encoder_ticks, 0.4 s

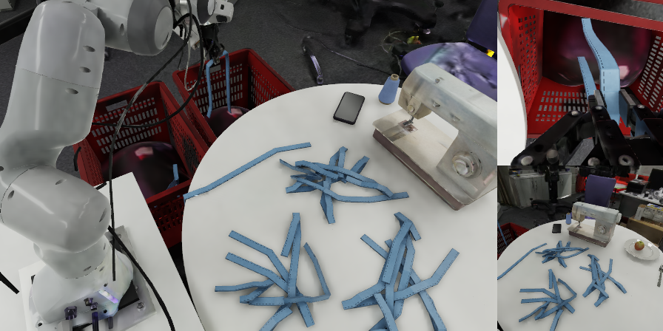R joints 36 43 11 -83 -15 136 44, 552 535 162, 16 10 -98, -16 98 8, 20. Camera 144 -432 843, 31 55 -77, 87 -49 0
2455,2537,2174,1101,1882,3593,2544,20

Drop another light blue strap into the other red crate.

2451,2775,2178,1335,1821,3795,2368,0
